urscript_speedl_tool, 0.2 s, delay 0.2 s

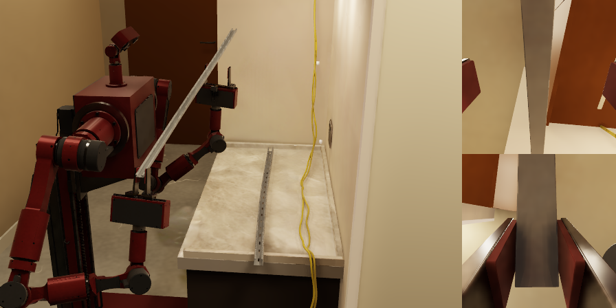R -245 560 1387, 8 -96 27, -96 0 28, 23. L -50 403 2059, 6 -99 -11, 96 9 -25, 84. Camera 829, 0 34 94, 100 0 0

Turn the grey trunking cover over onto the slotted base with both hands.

speedl(in_tool([-0.005, 0.018, 0.012, 0.00, 0.00, 0.00]), a=5) # right
rq_move(255) # right
speedl(in_tool([0.001, -0.023, 0.014, 0.08, 0.01, 0.00]), a=5) # left
rq_move(23) # left
